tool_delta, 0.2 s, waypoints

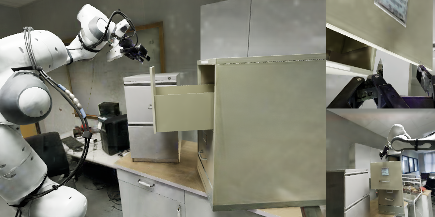R -90 -31 939, 65 57 51, -67 12 73, 54. Camera 752, -1 24 97, 100 5 0

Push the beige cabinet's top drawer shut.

R559497483499497504500
